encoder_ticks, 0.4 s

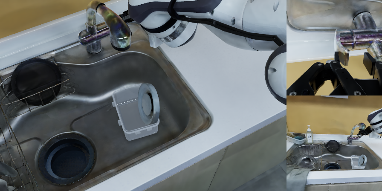R joints -30 43 35 -91 33 169 -54, 846 -24 404, 68 33 -66, -25 94 21, 46. Camera 91 341 1153, 50 -30 -81, -51 -86 0
1701,2540,2444,1013,2429,3976,1439,46

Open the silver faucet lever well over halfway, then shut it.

1697,2508,2471,957,2451,4005,1445,46
